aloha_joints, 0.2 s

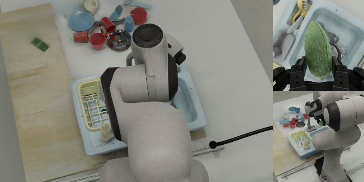R joints -16 -43 0 -171 -9 136 6, 306 -104 227, 12 -14 -98, -87 -49 -4, 39. Camera -243 109 1294, 45 -12 -88, -26 -96 0
[-0.273, -0.757, -0.001, -2.986, -0.150, 2.380, 0.103, 0.46]

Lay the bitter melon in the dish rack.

[-0.177, -0.713, 0.089, -2.973, -0.040, 2.397, 0.279, 0.00]
